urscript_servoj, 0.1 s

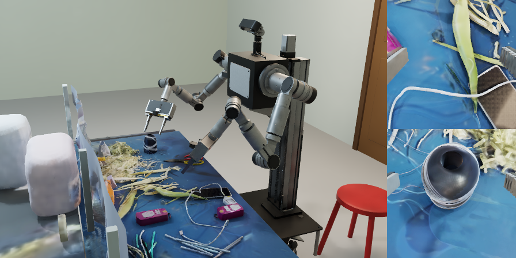R joints 126 -67 -96 -96 49 94 -24, 477 -259 110, 48 43 -76, 66 -75 0, 91. L joints -115 -75 93 -121 -40 110 15, 485 354 171, 43 -39 -82, -67 -74 0, 76. Camera 945 1678 845, -32 -88 -34, -94 34 0
servoj([2.2054, -1.1624, -1.6669, -1.6807, 0.8538, 1.6336, -0.4265]) # right
rq_move(2) # right
servoj([-2.0130, -1.3173, 1.6287, -2.1122, -0.7027, 1.9275, 0.2652]) # left
rq_move(44) # left

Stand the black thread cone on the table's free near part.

servoj([2.1693, -1.1942, -1.7083, -1.5999, 0.8186, 1.5190, -0.4816]) # right
rq_move(1) # right
rq_move(43) # left
